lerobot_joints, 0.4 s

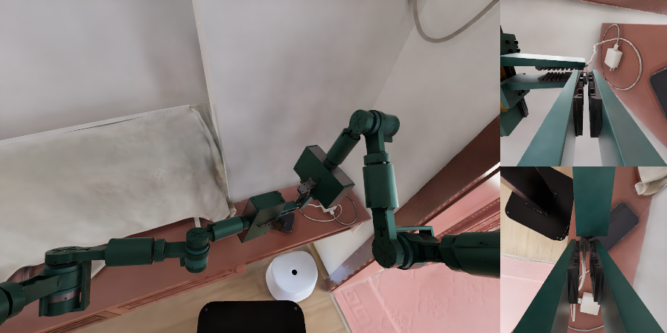R joints -66 100 104 -96 6 124 -107, 409 -157 198, -16 30 -94, 89 46 0, 10. L joints 54 90 -11 -69 29 23 19, 398 -125 195, 44 -83 -35, -17 30 -94, 5. Torso joints 42. Base. Camera 63 -3 832, 61 0 -79, -1 -100 -1
{"right_j1.pos": -65.9, "right_j2.pos": 100.4, "right_j3.pos": 103.6, "right_j4.pos": -95.8, "right_j5.pos": 5.8, "right_j6.pos": 124.1, "right_j7.pos": -106.6, "right_grip.pos": 12, "left_j1.pos": 54.5, "left_j2.pos": 90.2, "left_j3.pos": -11.3, "left_j4.pos": -69.1, "left_j5.pos": 28.7, "left_j6.pos": 23.1, "left_j7.pos": 19.0, "left_grip.pos": 7, "t1.pos": 41.6, "forward.pos": 0.0, "left.pos": 0.0, "turn_left.pos": 0.0}

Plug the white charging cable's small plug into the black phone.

{"right_j1.pos": -65.9, "right_j2.pos": 100.4, "right_j3.pos": 103.6, "right_j4.pos": -95.8, "right_j5.pos": 5.7, "right_j6.pos": 124.3, "right_j7.pos": -106.5, "right_grip.pos": 0, "left_j1.pos": 54.5, "left_j2.pos": 90.2, "left_j3.pos": -11.3, "left_j4.pos": -69.0, "left_j5.pos": 28.6, "left_j6.pos": 23.0, "left_j7.pos": 21.2, "left_grip.pos": 28, "t1.pos": 41.6, "forward.pos": -0.1, "left.pos": -0.1, "turn_left.pos": 0.0}
